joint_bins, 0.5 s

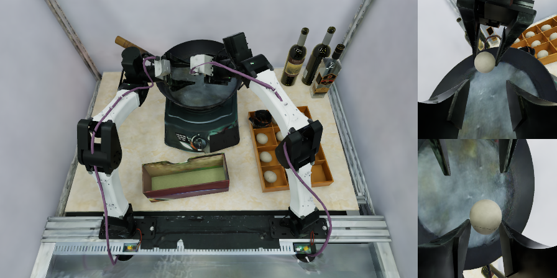R joints 29 121 130 -48 -20 -65, 495 -10 272, 48 66 -58, 80 -4 60, 41. L joints -9 114 91 26 77 25, 476 65 289, 7 -100 2, -89 -7 -46, 57. Camera -154 -25 959, 48 3 -88, 0 -100 -4

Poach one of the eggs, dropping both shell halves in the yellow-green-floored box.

128 129 130 127 128 128 88 128 129 128 132 128 126 170
